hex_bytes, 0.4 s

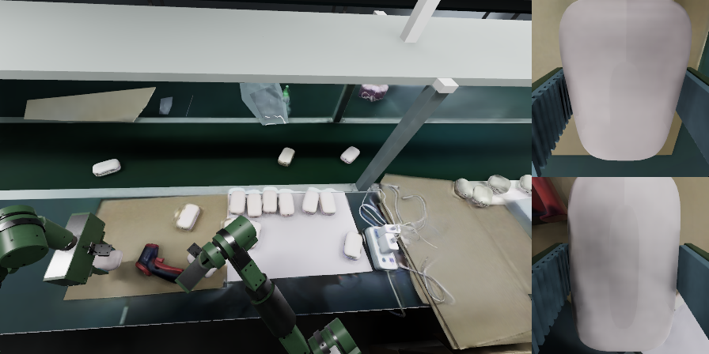R -157 671 152, -28 94 17, 61 4 79, 57. L -429 651 148, -1 100 -2, 13 -1 -99, 57. Camera 745, 4 82 57, 100 -5 0

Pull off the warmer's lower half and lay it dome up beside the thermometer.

7997FC9A979174384BCF26C47BFA428096247E6D12
